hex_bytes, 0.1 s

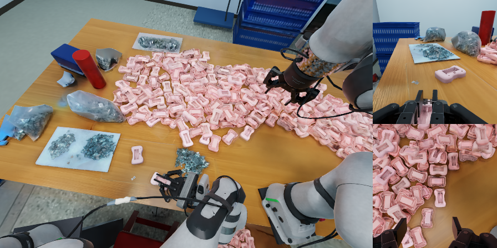R 348 380 327, 17 97 20, 76 0 -65, 71. L -63 668 96, -89 24 39, 40 -1 92, 18. Camera 710, 8 88 48, 100 -9 0

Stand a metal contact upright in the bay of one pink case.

8008008008008008003387F57FE806800800800CBE
